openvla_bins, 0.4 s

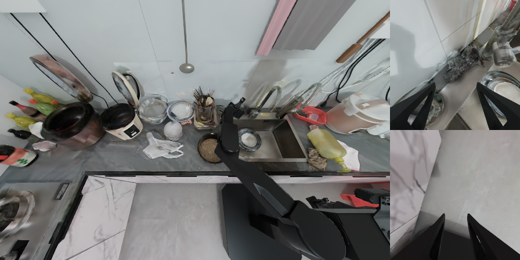R 1112 692 1059, 33 36 87, 34 82 -47, 43. L 331 -158 867, 53 -19 82, 69 66 -29, 82. Base. Camera 756, -1 -50 -87

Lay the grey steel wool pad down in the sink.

126 132 128 127 128 129 111 133 125 134 128 129 126 212 128 128 128
